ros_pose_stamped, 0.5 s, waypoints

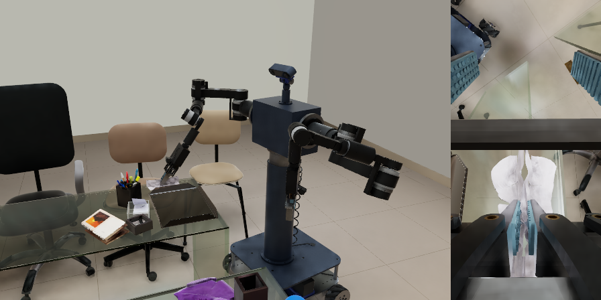R 610 -252 27, 57 -11 -82, -20 -98 0, 7. L 370 437 92, 0 -1 -100, 75 66 -1, 84. Base. Camera 1311 1464 860, -50 -80 -34, -85 53 0
right_pose: {position: {x: 0.6102, y: -0.2522, z: 0.0272}, orientation: {x: 0.948, y: -0.095, z: 0.301, w: 0.030}}
right_gripper: {position: 0.0065}
left_pose: {position: {x: 0.3696, y: 0.4373, z: 0.0916}, orientation: {x: 0.413, y: 0.911, z: -0.003, w: 0.000}}
left_gripper: {position: 0.0844}
base: {forward: 0.0000, left: 0.0000, turn_left: 0.000}

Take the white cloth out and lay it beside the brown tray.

right_pose: {position: {x: 0.6122, y: -0.2509, z: 0.0215}, orientation: {x: 0.948, y: -0.097, z: 0.301, w: 0.029}}
right_gripper: {position: 0.0404}
left_pose: {position: {x: 0.3698, y: 0.4369, z: 0.0919}, orientation: {x: 0.066, y: 0.998, z: -0.003, w: -0.001}}
base: {forward: 0.0000, left: 0.0002, turn_left: 0.000}
